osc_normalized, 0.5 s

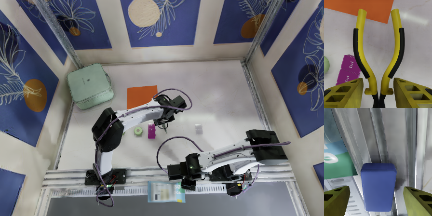R -15 -103 16, 0 -1 -100, 98 -21 0, 64. L 275 21 75, 34 15 -93, 32 -95 -3, 35. Camera -161 -7 925, 51 2 -86, -2 -100 -4

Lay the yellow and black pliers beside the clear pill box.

[0.001, -0.003, 0.000, -0.004, 0.000, -0.001, -0.41, -0.167, -0.404, -0.134, 0.005, 0.003, -0.288, 1.00]
